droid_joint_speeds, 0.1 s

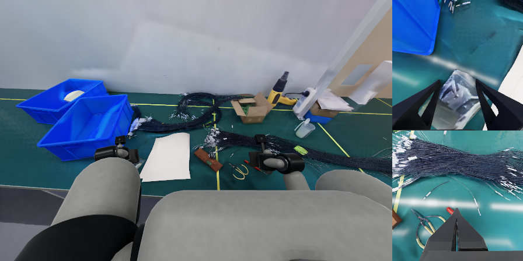R joints 33 24 11 -149 33 74 17, 404 -229 51, 59 -1 -81, 0 -100 1, 0. L joints 22 19 32 -128 20 78 -6, 416 409 17, 48 15 -87, 31 -95 1, 71. Torso joints 615. Base. Camera 63 58 601, 69 0 -72, 0 -100 0

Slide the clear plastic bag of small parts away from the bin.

[0.00, 0.00, 0.00, 0.00, 0.00, 0.00, 0.00, 1.00, 0.28, 0.00, 0.16, -0.23, 0.04, -0.16, -0.06, 0.20, 0.000, 0.002, 0.000, -0.01]
